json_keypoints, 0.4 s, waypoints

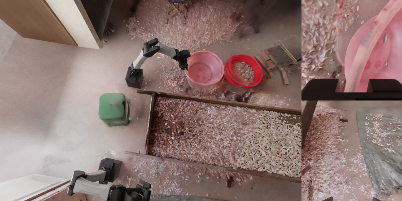R 332 -440 423, 75 0 -67, 1 -100 1, 74. L 487 567 229, 54 12 -83, 81 19 56, 11. Camera 299 -158 1476, -6 28 -96, 98 22 0
{"right": {"points": [242.5, -440.5, 503.3, 331.2, -393.2, 422.6, 332.5, -487.2, 423.8]}, "left": {"points": [422.1, 552.5, 328.6, 499.5, 570.1, 237.2, 474.8, 564.3, 220.3]}}

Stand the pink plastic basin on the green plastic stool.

{"right": {"points": [242.5, -440.5, 503.2, 331.2, -393.2, 422.5, 332.5, -487.2, 423.7]}, "left": {"points": [347.3, 531.5, 450.4, 422.1, 549.0, 357.6, 406.2, 545.1, 346.2]}}
